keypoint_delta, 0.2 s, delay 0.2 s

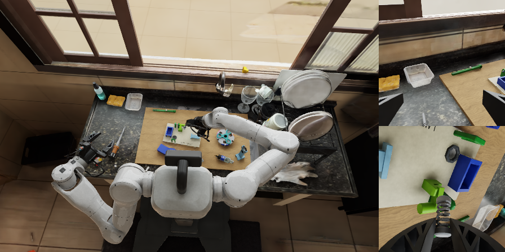R 3 1095 595, -65 72 25, -76 -62 -19, 15. L -413 993 457, 42 28 86, 90 1 -45, 90. Camera 1209, 1 88 47, 100 -1 0

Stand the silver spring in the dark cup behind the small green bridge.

R480500489484488495509510489
